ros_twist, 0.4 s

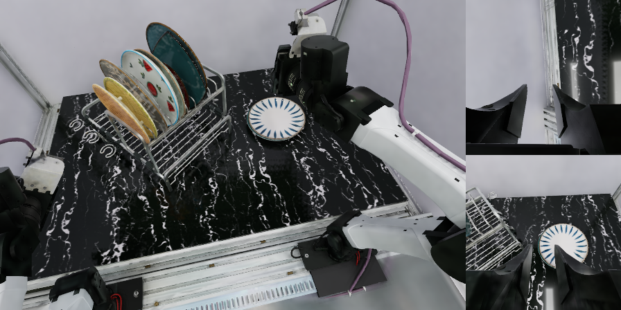R 356 -211 323, 97 2 -23, 1 -100 -5, 28. L 186 412 200, 72 43 -54, -7 -74 -67, 36. Camera -120 2 716, 56 -11 -82, -20 -98 0

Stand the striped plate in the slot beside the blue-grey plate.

right_twist: {linear: {x: 0.009, y: -0.113, z: -0.082}, angular: {x: 0.38, y: 0.14, z: -0.25}}
right_gripper: {position: 0.028}
left_twist: {linear: {x: 0.000, y: 0.000, z: 0.000}, angular: {x: 0.00, y: 0.00, z: 0.00}}
left_gripper: {position: 0.036}
